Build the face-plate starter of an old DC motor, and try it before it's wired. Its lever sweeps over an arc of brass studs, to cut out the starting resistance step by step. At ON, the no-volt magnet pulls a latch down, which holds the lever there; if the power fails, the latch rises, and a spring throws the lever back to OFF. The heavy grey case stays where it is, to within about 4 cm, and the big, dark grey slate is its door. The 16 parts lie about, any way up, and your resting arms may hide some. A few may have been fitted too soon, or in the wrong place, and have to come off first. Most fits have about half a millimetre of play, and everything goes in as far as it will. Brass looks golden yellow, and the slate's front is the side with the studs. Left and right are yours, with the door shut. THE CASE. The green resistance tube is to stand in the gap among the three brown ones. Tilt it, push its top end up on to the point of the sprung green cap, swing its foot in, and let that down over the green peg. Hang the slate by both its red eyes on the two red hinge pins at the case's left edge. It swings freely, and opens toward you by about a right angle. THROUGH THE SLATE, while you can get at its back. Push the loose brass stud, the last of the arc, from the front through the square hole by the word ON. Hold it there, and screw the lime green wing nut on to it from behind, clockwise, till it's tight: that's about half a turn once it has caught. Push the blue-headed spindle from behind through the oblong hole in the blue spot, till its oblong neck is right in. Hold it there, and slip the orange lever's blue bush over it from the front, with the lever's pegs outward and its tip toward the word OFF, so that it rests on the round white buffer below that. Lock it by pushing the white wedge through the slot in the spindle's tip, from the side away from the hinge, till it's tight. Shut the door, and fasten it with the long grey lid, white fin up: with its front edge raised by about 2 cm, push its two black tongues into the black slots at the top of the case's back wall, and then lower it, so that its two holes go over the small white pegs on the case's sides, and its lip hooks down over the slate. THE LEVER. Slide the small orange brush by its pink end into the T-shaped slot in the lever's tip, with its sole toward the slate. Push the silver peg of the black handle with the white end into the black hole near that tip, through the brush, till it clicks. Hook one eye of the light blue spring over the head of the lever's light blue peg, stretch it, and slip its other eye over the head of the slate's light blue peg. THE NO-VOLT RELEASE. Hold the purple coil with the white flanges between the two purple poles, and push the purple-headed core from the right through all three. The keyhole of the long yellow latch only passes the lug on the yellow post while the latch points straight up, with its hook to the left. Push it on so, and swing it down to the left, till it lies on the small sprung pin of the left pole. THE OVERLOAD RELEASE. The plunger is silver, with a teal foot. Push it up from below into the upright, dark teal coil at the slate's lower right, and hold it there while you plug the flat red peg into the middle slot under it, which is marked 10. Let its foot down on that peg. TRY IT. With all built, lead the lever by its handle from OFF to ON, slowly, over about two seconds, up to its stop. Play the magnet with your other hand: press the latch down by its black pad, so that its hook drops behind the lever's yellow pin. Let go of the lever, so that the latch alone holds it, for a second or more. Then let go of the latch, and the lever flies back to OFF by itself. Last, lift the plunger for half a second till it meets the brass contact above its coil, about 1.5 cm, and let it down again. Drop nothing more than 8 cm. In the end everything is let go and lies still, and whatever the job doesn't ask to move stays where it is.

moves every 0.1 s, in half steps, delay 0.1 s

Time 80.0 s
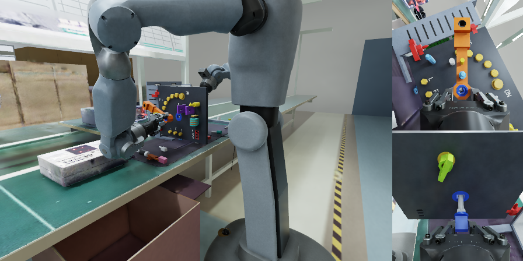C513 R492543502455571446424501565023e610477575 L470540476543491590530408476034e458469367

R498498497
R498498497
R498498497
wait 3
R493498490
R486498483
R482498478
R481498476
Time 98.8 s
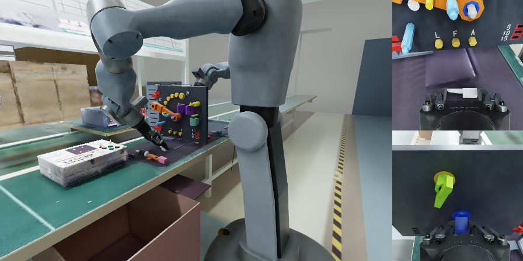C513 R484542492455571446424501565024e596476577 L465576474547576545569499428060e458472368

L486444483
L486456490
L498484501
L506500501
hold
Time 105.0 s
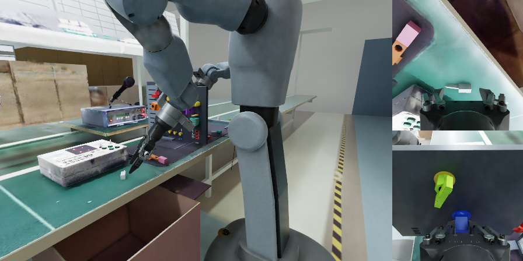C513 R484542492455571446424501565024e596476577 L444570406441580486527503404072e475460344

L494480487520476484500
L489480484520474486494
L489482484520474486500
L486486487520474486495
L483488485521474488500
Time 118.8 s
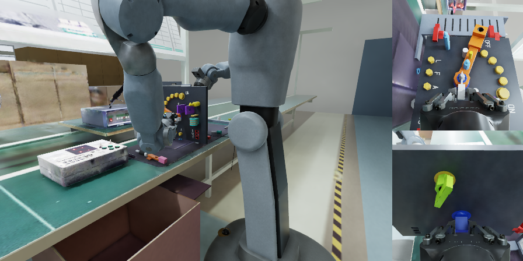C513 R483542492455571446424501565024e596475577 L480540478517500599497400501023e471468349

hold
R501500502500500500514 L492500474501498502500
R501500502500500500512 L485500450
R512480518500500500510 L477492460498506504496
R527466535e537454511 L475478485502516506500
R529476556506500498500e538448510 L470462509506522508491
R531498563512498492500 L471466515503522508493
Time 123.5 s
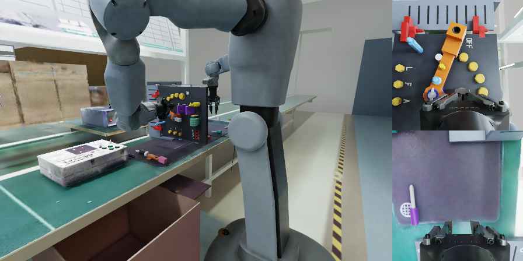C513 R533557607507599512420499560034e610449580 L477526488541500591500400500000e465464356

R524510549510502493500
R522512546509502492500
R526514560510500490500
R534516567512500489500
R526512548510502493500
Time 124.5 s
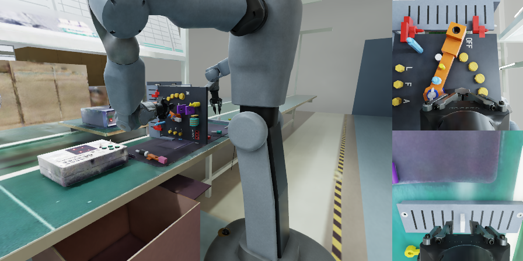C513 R543561631518595527419499559031e604450581 L477526488540500591500400500000e464464356

R511506519504500495500
R510504518
R509506513
R510506515503500498500
R509506513
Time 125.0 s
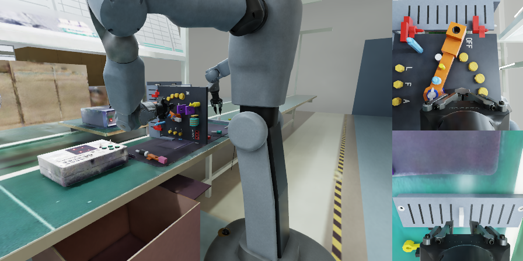C513 R544562635520593529419499559031e603450581 L477527488541500591500400500000e463463357

R508504512503500498500
R507504510
R505504507
R505504504
R504502502
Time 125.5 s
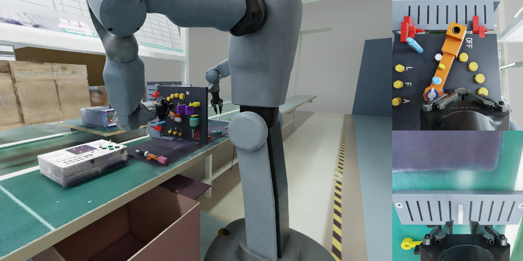C513 R545562637521593531419499559031e603451581 L477526488541500591500400500000e463463357

R504502502
R504502502
R504502502
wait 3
L508500509
L517502517
L527502528497496499500
L528502534497490499500
L537498543499486498500
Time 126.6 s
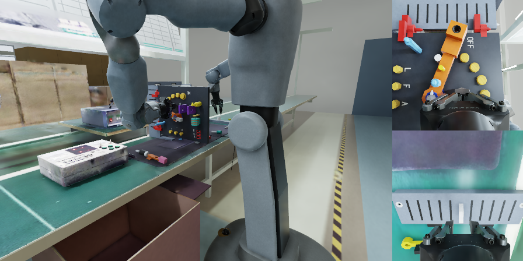C513 R546562637521593531419499559031e603451581 L480527493537501593501400501000e462464359

L538500549501482497500
L540498558501480497500
L534498564499480498500
L525494543502488499500
L517496546502488499500e498536518
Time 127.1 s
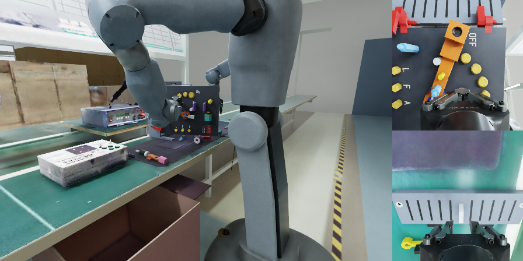C513 R546562637521593531419499559031e603451581 L487527507521501598500400501000e460469363

L506502561500480500500e496548529
L514496551502484499500
L505498550499484498500
L492502562499480498500
L502496545502488499500
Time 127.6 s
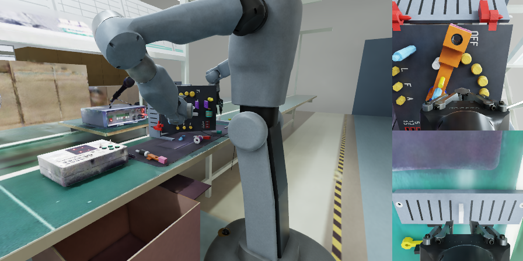C513 R546562637521593531419499559031e603451581 L487527521504501600500400501000e459479371

L492502537500488500500
L478504549498480501500
L480498555500482500500e512556535
L476502546500484500500e520556525
L467506537500482500500
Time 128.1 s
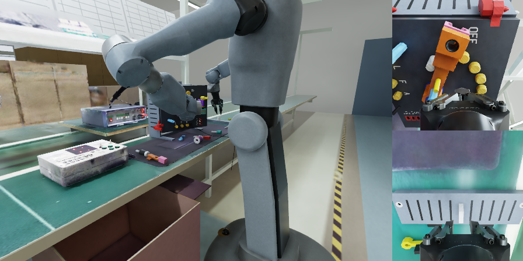C513 R546562637521593531419499559031e603451581 L484526533490501599500400501000e459489382

L472504534500486500500
L482504520499492498500
L482504512500492500500e517528500
L481504515500492500500e522534500
L483506514499492498500
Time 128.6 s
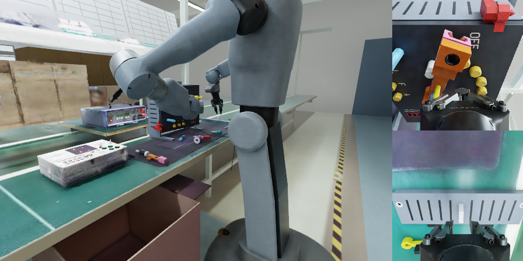C513 R546562637521593531419499559031e603451581 L478526540480501598500400501000e461496386

L486502507
L490502507498496501500
L488504508e516520499
L488500508500496500500e519524496
L486504505499494498500
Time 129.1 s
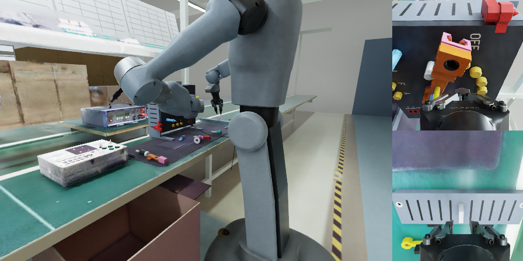C513 R546562637521593531419499559031e603451581 L476526543476501597500400501000e464500387

L490504507500496500500
L490502507
L492502503
L491502501e509510496
L490500500e509510496
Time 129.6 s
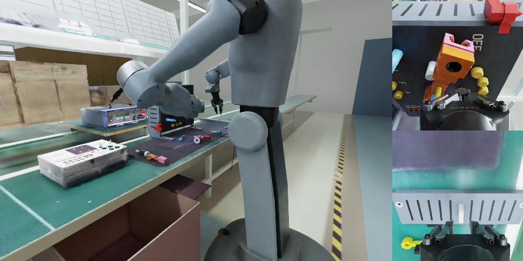C513 R546562637521593531419499559031e603451581 L475527544474501597499400501000e465503388

L490500500
L490500500
L490500500
L490500500
L492500498
L492500498
L492500498
L492500498
L492500498
L492500498
R498526501 L492500498
R499552503502500499500 L492500498
R504552502 L492500498
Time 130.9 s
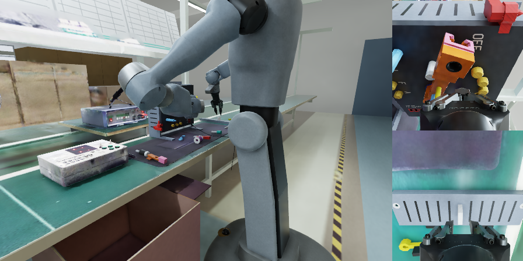C513 R546566638521593531419499559031e602452581 L475527544475501597499400501000e466504387

R506540505 L492500498
R505520507500502500469 L492500498
R503506501499500498469 L492500498
R497500499500500500481 L492500498
R496500498500500500492 L492500498
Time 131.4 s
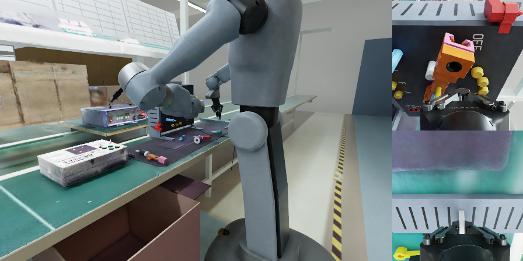C513 R547573639522592531420499559009e599455581 L475527544475501597499400501000e466504387

R496500498500500500491 L492500498
R496500498500500500491 L492500498
R499476498 L492500498
R499454498 L492500498
R498440504 L492500498
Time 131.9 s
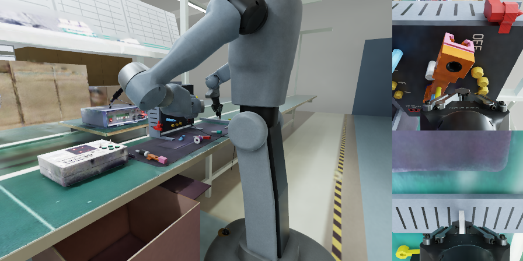C513 R547570638523592531420500559010e600454581 L475527544475501597499400501000e466504387

R498442501 L492500498
R498442501e525486497 L492500498
R497442499e525488497 L492500498
R496466501 L492500498
R496488501 L492500498
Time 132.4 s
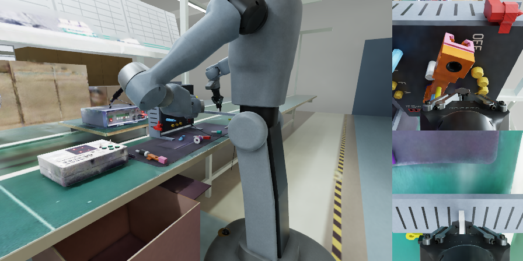C513 R547556639523592531420500560010e605449581 L475527544475501597499400501000e466504387

L492500498
L492500498
L492500498
L492500498
L492500498
L492500498
L492500498
L492500498
L492500498
L492500498
L492500498
R503470493498488497491 L496502483
R506442488495476493491 L501502466
R505436489494478495491 L509502460
R505438487494478495491 L524492461e519502458
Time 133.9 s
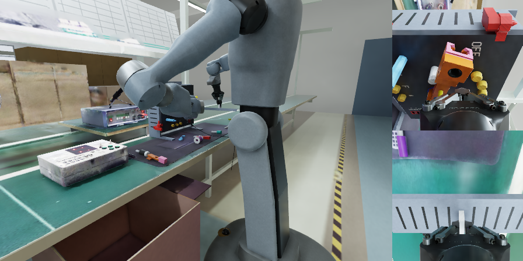C513 R548548637522592532414503551010e609446580 L473527540473501596500400501000e467502384

R506434488495474493491 L530486460500504500500e522500451
R505440487495476493491 L528486464502506499500
R503428476495478493491 L542464462503514501500
R501412466497474495491 L557442456503520501500
R490404454499476498491 L566430452506524501500e506454438
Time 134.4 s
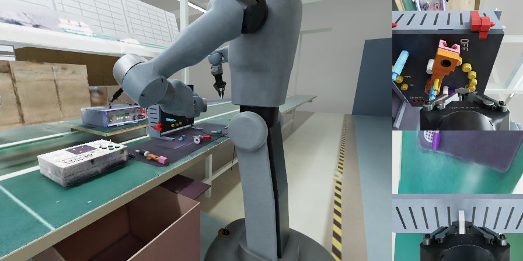C513 R550530633522592532405512531010e616440578 L480522530479500598501400500000e469498372

R486406441497482499491e517424483 L568430453506524501500e511456439
R486406434497482499491 L562434450503522501500
R487400439502484499491 L564430451504522502500
R489418445501486497491e504410471 L541454472504514502500
R492432457502488499491 L519482492
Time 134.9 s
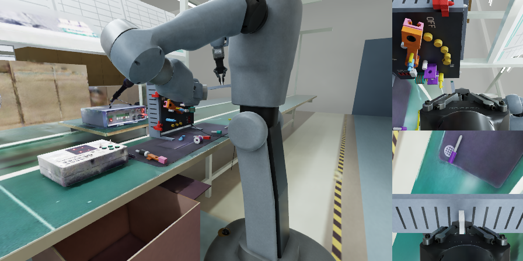C513 R547506617517593532402513515010e621423573 L494506518498497600502400497000e470485359

R496440462500490500491 L507496500
R498460472e497446475 L504498499
R496458473502494499491e496448476 L504498499
R498450465501492497491 L504498499
R492440460499490498491 L504498499
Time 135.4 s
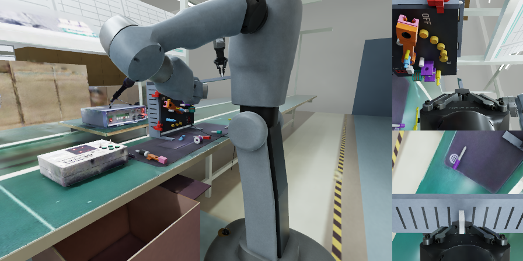C513 R546493608515593533401514507010e622409566 L495505517499496600502400496000e470484358

R496462473e496448469
R497460475502494499491e497450468
R499450467501492497491
R493438461500492500491
R495460475e497452461
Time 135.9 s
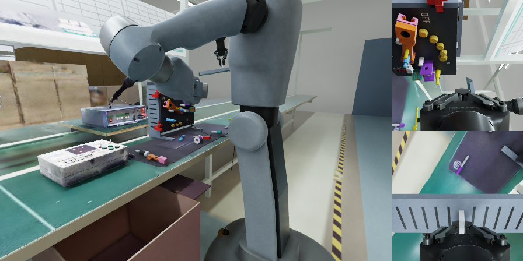C513 R545480599514593533401515500010e622398559 L496504517499496600502400496000e470484358

R493462473502492499491e493450458
R490456461501488497491
R483452458500488500491
R467474459498484501491e485462464
R452492455498480501491e472456463
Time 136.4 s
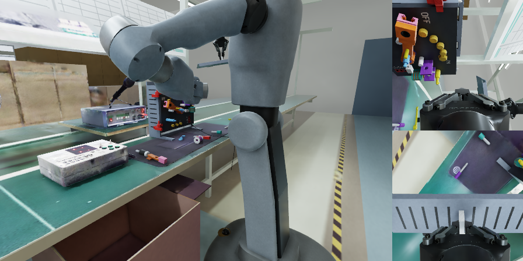C513 R541470590510594533401514491010e621389551 L496504517499496600502400496000e470484358

R462498463500484500491
R457512466499482503491
R447522466498480504491e465472478
R444528461497478502491e456464472
R468516478500488500491
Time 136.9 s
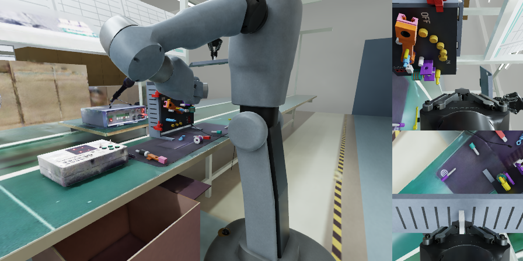C513 R528472580501594533404511473010e614382545 L496504517499496600502400496000e470484358

R467520477500488500491
R450522469498480501491
R444528461498478501491e458488495
R463518474498486501491e470488489
R463518474498486501491
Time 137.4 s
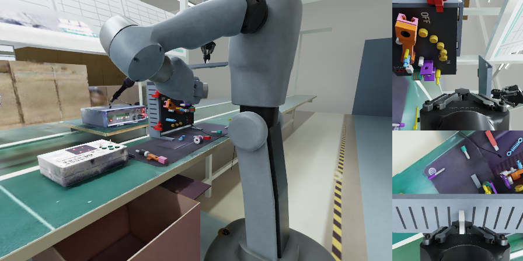C513 R516477572495595532409509459010e606378543 L496504517499496600502400496000e470484358

R450522469498482504491
R443526464498478501491
R463518474498486501491
R461518476498486501491e474512518
R450522469499482503491e467516523
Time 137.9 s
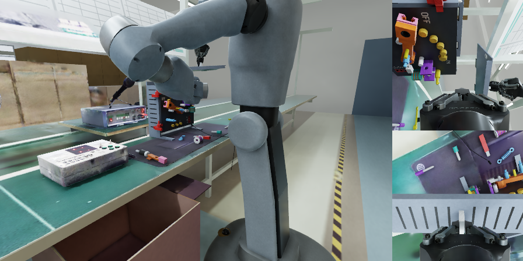C513 R505481565488595530417507445010e598378544 L496504517499496600502400496000e470484358

R441528460498478504491
R460518474497486502491
R461518476497486502491
R447520469498482504491
R443526459498478501491
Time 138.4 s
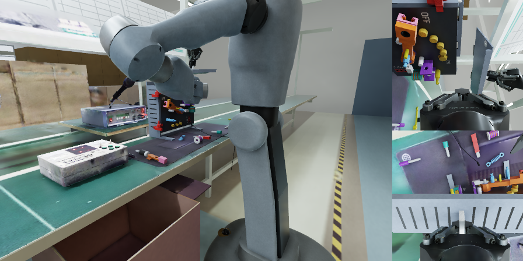C513 R493486558481595526426503432010e590381548 L496504517499496600502400496000e470484358

R461518476498486501491e468518517
R460518477498486501491e470524523
R448522470498482504491
R446524464498482504491
R463518474498488501491
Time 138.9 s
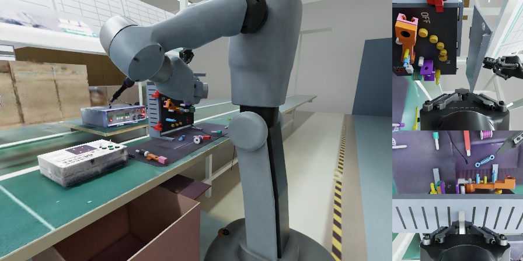C513 R480492550475594521438501421010e581385552 L496504517499496600502400496000e470484358

R470518492498492501491
R471520503e474522515
R475520505e474522515
R482512502500498500491
R487510506
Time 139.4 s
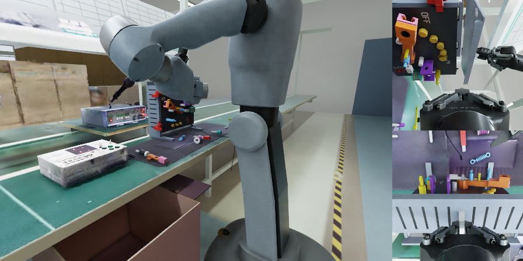C513 R473496548473594519443500418010e574389554 L496504517499496600502400496000e470484358

R489510505
R489510505
R489510505
R492510506
R492510506
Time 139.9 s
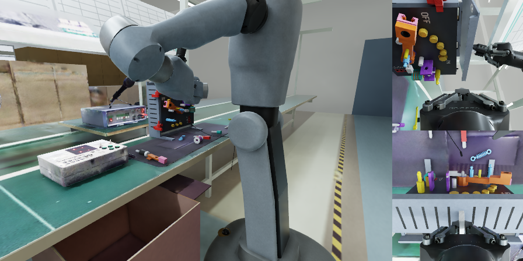C513 R471498550473594519444500417010e572390554 L496504517499496600502400496000e470484358

R492508506
R493508505
R498504504
hold
hold
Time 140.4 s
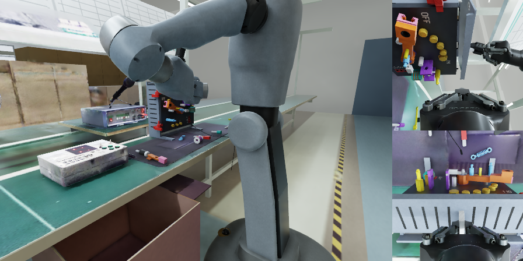C513 R470499551473594519444500417010e570391555 L496504517499496600502400496000e470484358

hold
R495506506
R490506510
R487508509
R485506510
R490502507
R492502506499502503491
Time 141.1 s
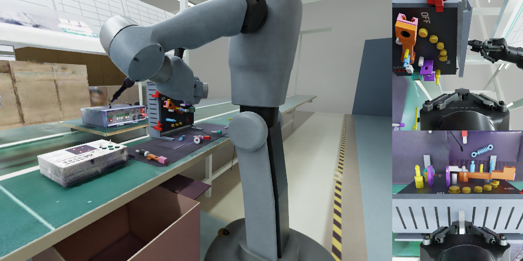C513 R467500552473594519444500417010e568392555 L496504517499496600502400496000e470484358

R490504507503502505491
R493506505507500510491
R500506500508500512491
R502506499507500514491
R502506499510500515491e517508515
